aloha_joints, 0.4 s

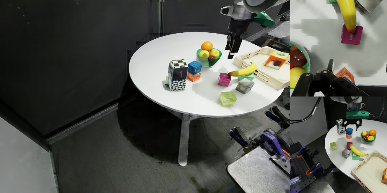R joints -35 22 28 -123 -16 141 -45, 563 -71 183, -1 0 -100, -76 66 1, 88. Camera 156 550 564, 66 -25 -71, -43 -90 -8
[-0.610, 0.380, 0.488, -2.141, -0.274, 2.458, -0.778, 0.99]

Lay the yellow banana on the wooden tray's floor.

[-0.791, 0.337, 0.535, -2.226, -0.256, 2.503, -1.302, 1.00]
